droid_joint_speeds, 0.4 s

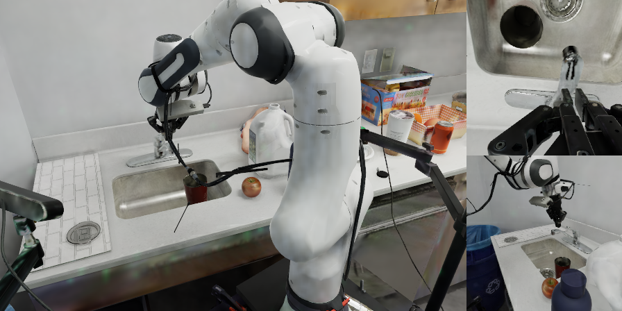R joints 10 6 -7 -119 -3 141 13, 638 27 170, 28 -2 -96, 13 99 2, 12. Camera -328 443 675, 71 -50 -49, -58 -82 -1

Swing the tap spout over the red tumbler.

[0.10, 0.09, 0.05, 0.10, -0.09, 0.03, 0.21, 0.87]
